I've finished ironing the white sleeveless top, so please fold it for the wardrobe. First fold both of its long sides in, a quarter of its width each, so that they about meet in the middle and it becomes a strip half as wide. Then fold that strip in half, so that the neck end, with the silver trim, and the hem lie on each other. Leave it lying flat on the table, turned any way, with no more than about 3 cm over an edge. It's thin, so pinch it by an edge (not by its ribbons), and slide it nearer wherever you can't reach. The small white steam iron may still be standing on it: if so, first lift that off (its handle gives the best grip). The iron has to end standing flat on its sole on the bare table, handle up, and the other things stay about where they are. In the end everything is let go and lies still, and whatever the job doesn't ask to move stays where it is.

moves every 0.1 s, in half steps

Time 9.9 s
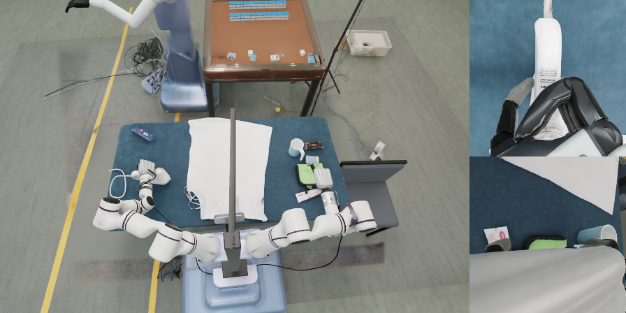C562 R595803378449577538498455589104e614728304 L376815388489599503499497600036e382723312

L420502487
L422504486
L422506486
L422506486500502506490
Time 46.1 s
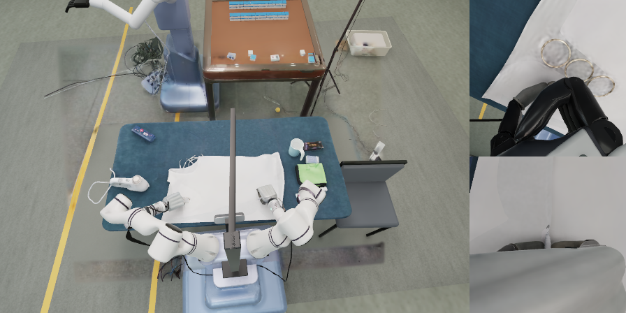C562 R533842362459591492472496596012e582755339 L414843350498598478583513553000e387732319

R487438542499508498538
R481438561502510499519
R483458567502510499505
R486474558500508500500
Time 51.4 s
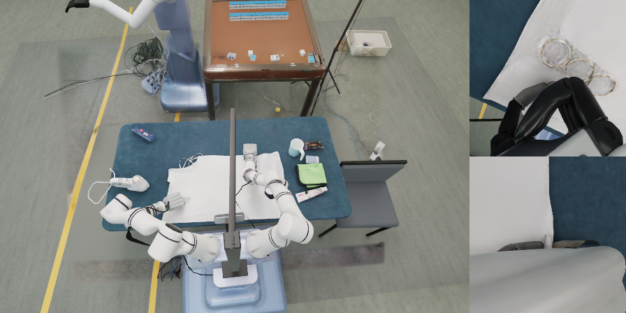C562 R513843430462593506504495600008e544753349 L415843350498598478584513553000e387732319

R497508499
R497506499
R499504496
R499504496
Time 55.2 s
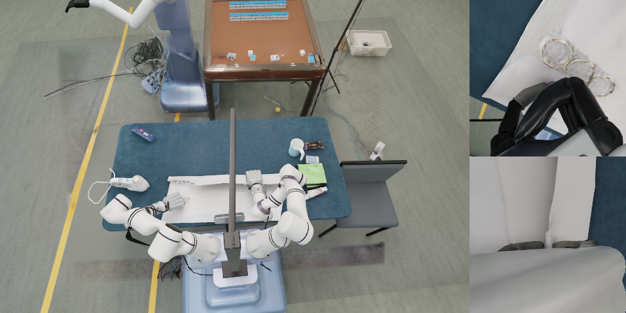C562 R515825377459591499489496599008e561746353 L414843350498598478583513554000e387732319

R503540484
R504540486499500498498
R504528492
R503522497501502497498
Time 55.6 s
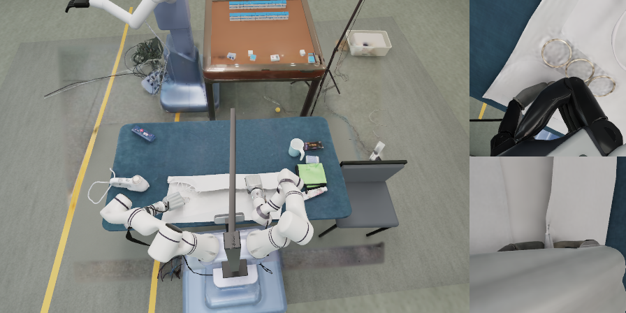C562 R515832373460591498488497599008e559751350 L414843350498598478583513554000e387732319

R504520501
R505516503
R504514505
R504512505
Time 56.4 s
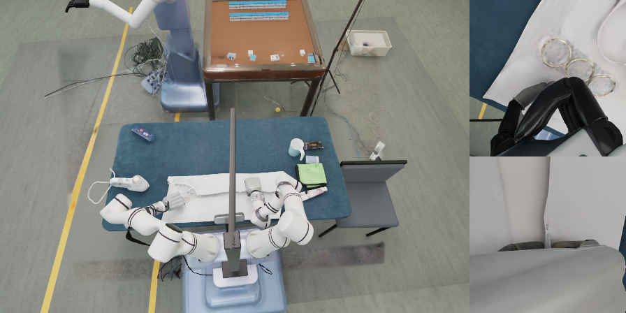C562 R515838372461592498488497599008e558755348 L414843350498598478583513554000e387732319

R506500504
R506500504
R506500504
R506498504
R504498505
R504498505
R504498505
R503500503
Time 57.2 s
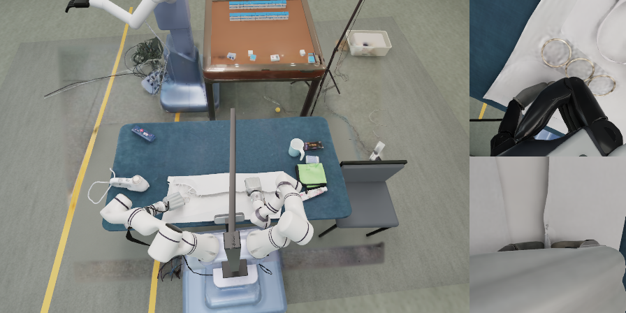C562 R515838373460592498488497599008e558755348 L415843350498598478584513553000e387732319

hold
hold
hold
hold
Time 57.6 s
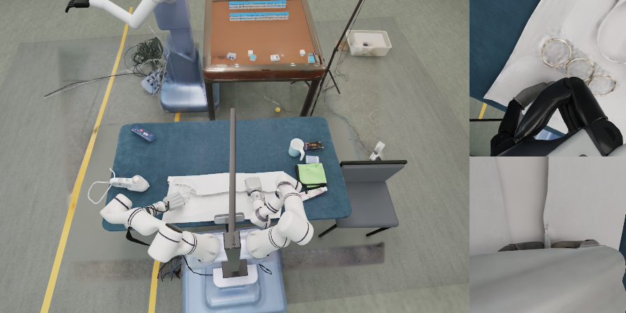C562 R515838373460592499488496599009e558755348 L415843350498598478584513553000e387732319

hold
hold
hold
hold
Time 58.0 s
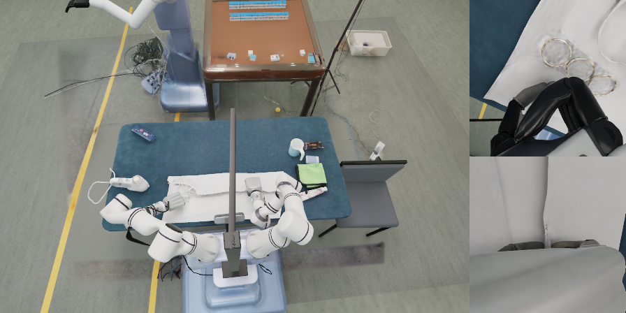C562 R515838373460592499489496599009e558756348 L415843350498598478584513553000e387732319

hold
hold
hold
hold
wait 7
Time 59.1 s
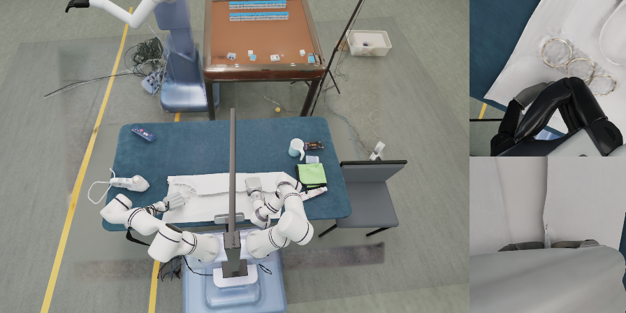C562 R515838373460592499489496599009e558755348 L415843350498598478584513553000e387732319

R509476497503490497537
R520450495504482494537
R523452494506472492520
R522466490506466494506
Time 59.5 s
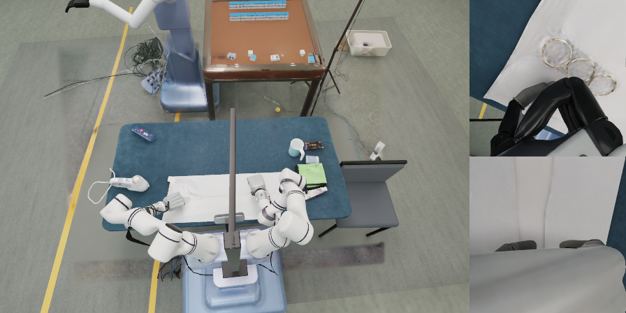C562 R520830373465594498476493597033e562748351 L415843350498598478584513553000e387732319

R531476485506464492500
R537478485506464492500
R541484484506464492500
R546488480505464490500
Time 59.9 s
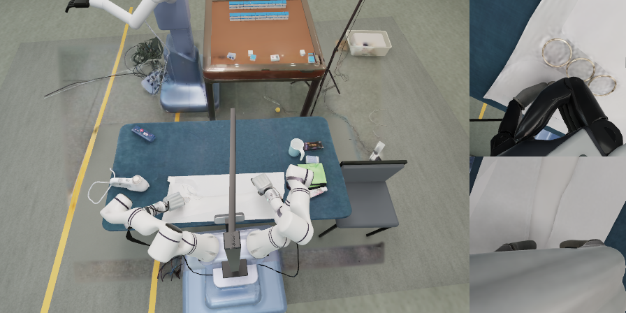C562 R529826371471596495453490588033e568740353 L415843350498598478584513553000e387732319

R550492479505464490500
R552494480506466492500
R556498479507466489500
R556502479507466489500
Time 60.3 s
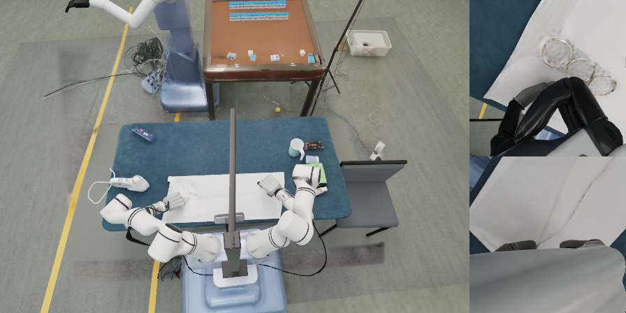C562 R540825367479598494433490573033e574735352 L415843350498598478584513553000e387732319

R554504480506466492500
R554506480506464492500
R552512480505464490500
R551514481507466489500
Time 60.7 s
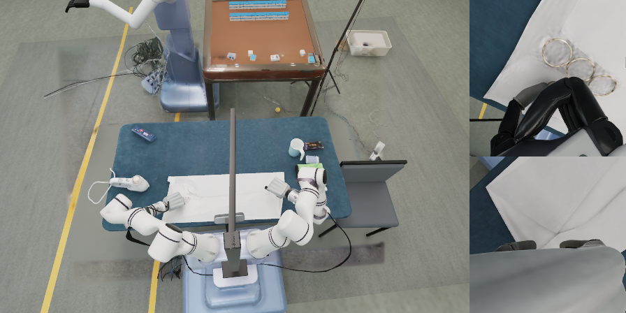C562 R550826365485599495419491557033e579735350 L415843350498598478584513553000e387732319

R547518482507466489500
R542522481506466492500
R534526482506466492500
R528526484504468492500
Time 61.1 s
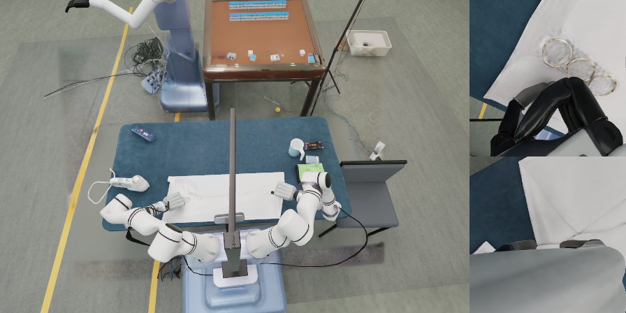C562 R559830363493600498407494537033e583738347 L415843350498598478584513553000e387732319

R517518488503478495500
R509518490501486496500
R505522490499490496500
R505522490499492496500
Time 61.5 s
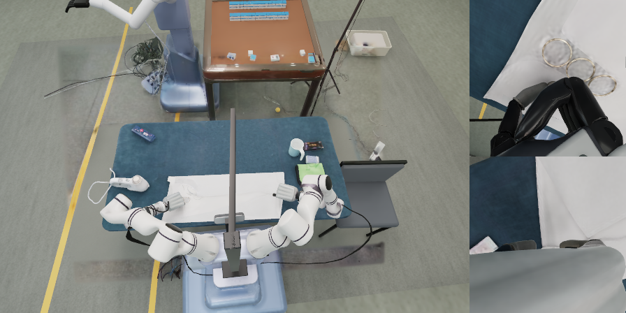C562 R562833362496600500403496526033e584741345 L415843350498598478584513553000e387732319

R504520488499492498500
R502518489499494498500
R503518490499494498500
R504518492499492498500
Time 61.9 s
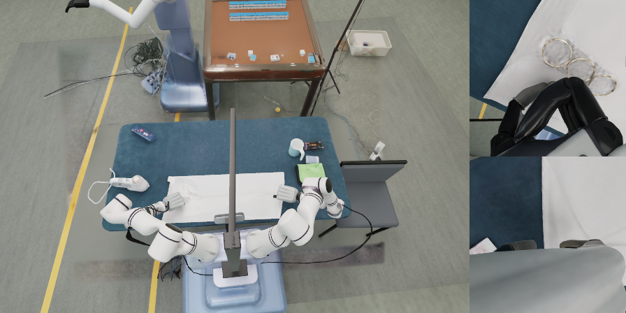C562 R563836362496600501403496522033e585744344 L415843350498598478584513553000e387732319

R503516490497494499500
R501510491
R499506492
R499506492
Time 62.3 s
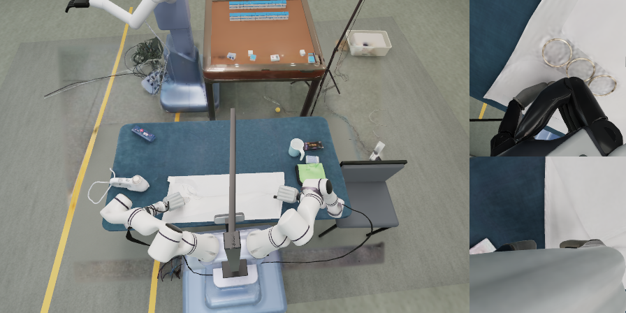C562 R564837362496600501402496521033e586745343 L415843350498598478584513553000e387732319

R499506492
R499506492
R500502494
R499502496
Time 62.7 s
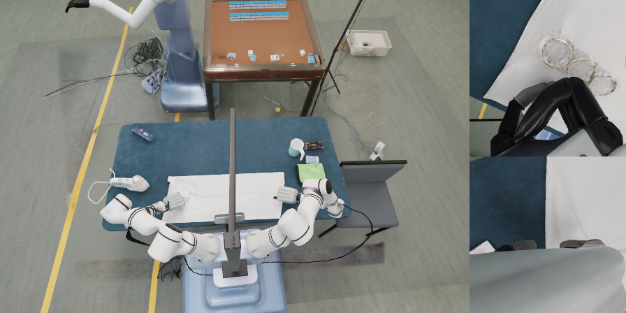C562 R564838361497600500402497520033e585745343 L415843350498598478584513553000e387732319

hold
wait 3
R497506499
R497510497
R497508499
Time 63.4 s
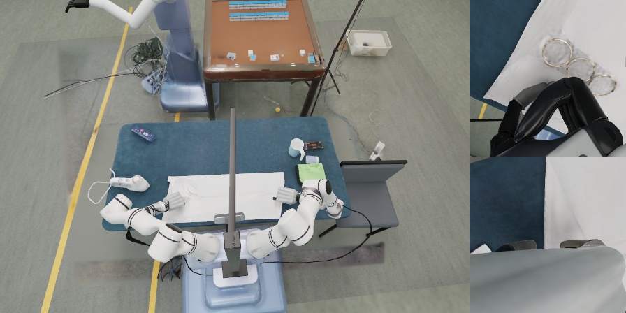C562 R563839360497600499402497520033e585746342 L415843350498598478584513553000e387732319

R501510502
R501512502
R500510500
R500510500
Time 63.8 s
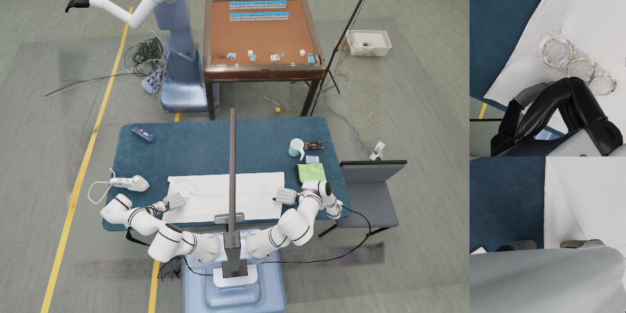C562 R563841360497600500402497520033e585748341 L415843350498598478584513553000e387732319

R501512502
R501510502
R500500500
R500500500
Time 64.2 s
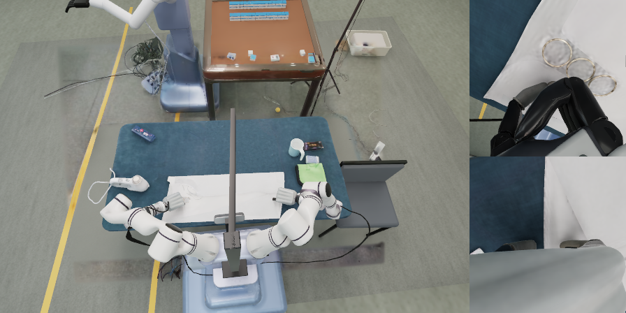C562 R563842360496600500402497520033e585749341 L414843350498598478584513553000e387732319

R502500499
hold
hold
R502502499500500500492
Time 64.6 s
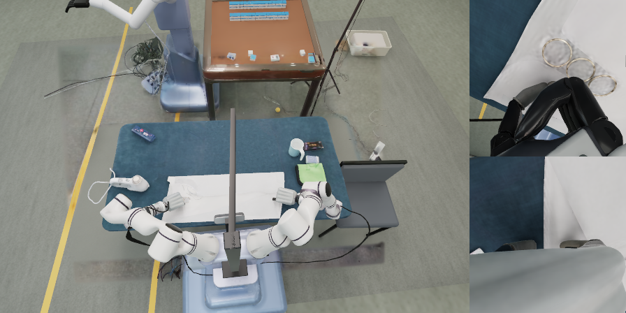C562 R563842360497600500402497520033e585749341 L414843350498598478583513553000e387732319

R502504499500500500492
R502508499500500500484
R502508499500500500484
R504508499500500500488
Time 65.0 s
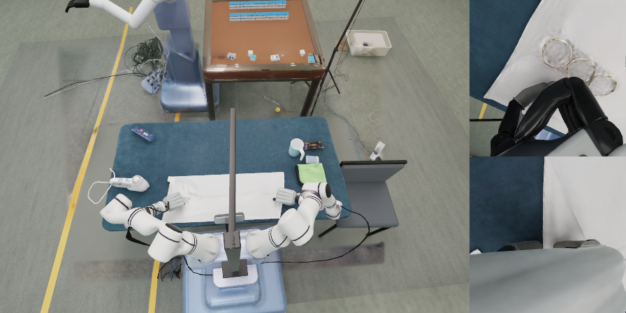C562 R563843360496600500402496519012e586750340 L414843350498598478583513553000e387732319

R503508501500500500491
R503508501
R504508501
R504506501
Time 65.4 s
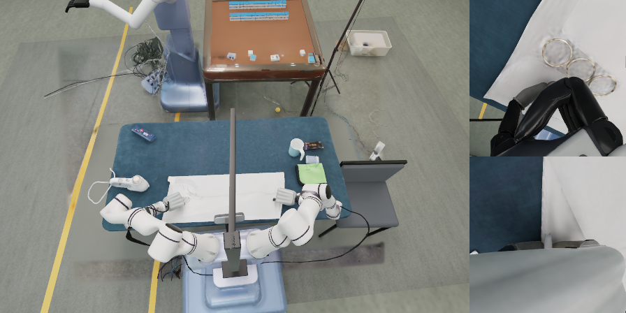C562 R562843360495600500402495519008e586750340 L415843350498598478584513553000e387732319

R504504501
R504504501
R504504501
R500500500500500500498
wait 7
R502470499 L504500501
R503440501502502499498 L509500501
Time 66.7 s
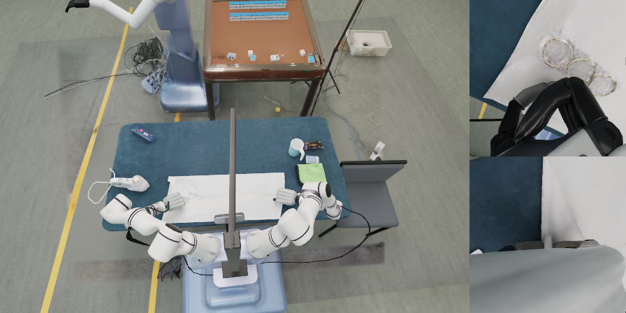C562 R562840360495600500402495519008e586748341 L415843350498598478583513554000e387732319

R501446504 L510498503
R506450504504502499498 L518496504
R508440506506500500498 L525494506
R506450506 L525494504
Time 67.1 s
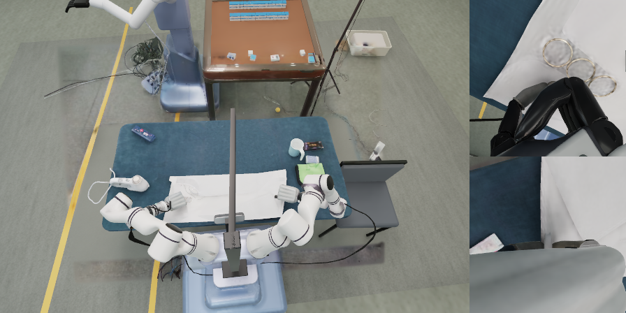C562 R563829360496600503402495519008e585739345 L417843350498597478583514554000e387731320

R508452506503498501498 L528494507
R511440507504496501498 L535496509
R509450508506498500498 L534496507
R508452506504498501498 L539496508
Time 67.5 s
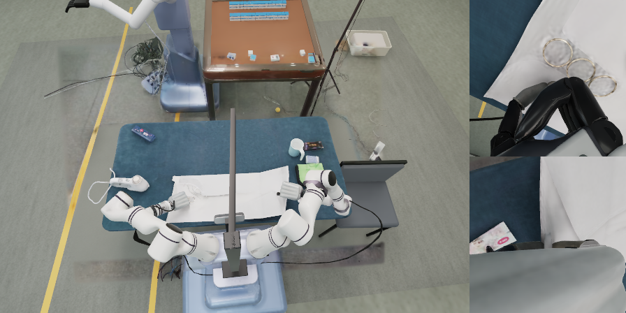C562 R565820361495600505402495518008e586733347 L421843351497597478583515554000e388731321

R511442507504496501498 L548496511
R510450509504496501498e514452497 L546496510
R509452508504494501498e515450493 L549496509
R511450507504494501498 L554496511
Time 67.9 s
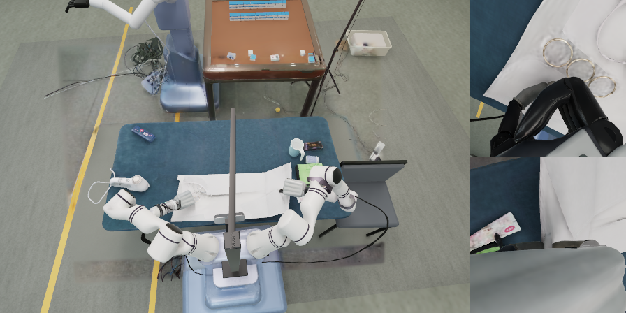C562 R567809362495600508401494514008e588723347 L429843352497598478583515554000e389731323

R509452508 L556494511
R504476505 L536496507
R504482505502496499498 L532496508e499506498
R506480504e509474490 L535496509
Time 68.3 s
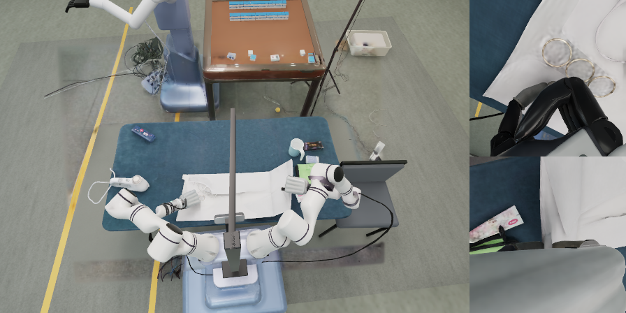C562 R568804363495600508401494511008e588719347 L436843353497597478583515553000e390732324

R506478504e513472489 L534496507
R506486504502498499498 L529496505
R503490503 L527496506
R501492504503498501498 L525496506
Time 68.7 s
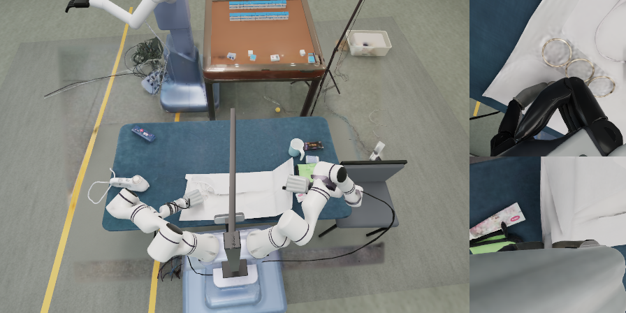C562 R569801363496599509401495510008e589715345 L440843354497597478583515554000e391732324

R501492504 L523496505
R501492504500498500498 L523496505
R501492504e509486490 L523496505
R501496504e511490490 L519494506
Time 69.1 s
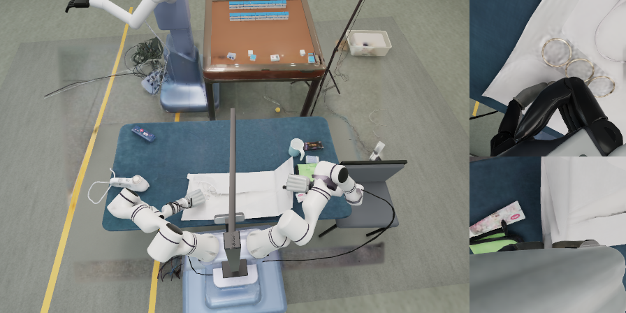C562 R569800364495599509401495509008e590714345 L443843354497597478583514554000e391733325

L512494504
R501502502 L510496505
R501504502 L508496504
R501508502 L508496504
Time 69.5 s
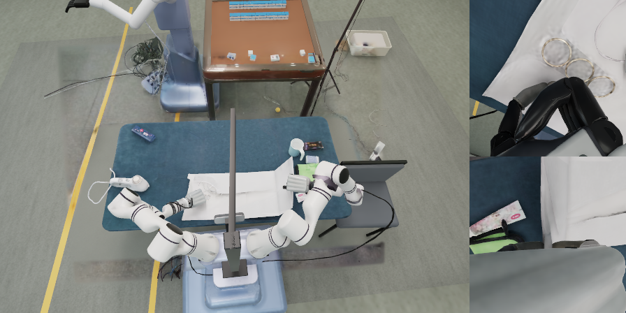C562 R569801364496599509401495509008e590714344 L443843354497597478583514553000e391733325

R500500500 L500500500500500500500
R500500500
hold
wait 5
R494470500
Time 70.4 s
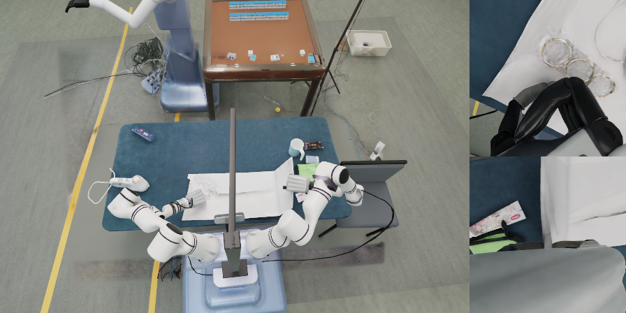C562 R569800364495599509401495509008e590713344 L443843354497597478583514553000e392733325

R487440498502496499498
R487426498
R493454498
R480460496502496499498
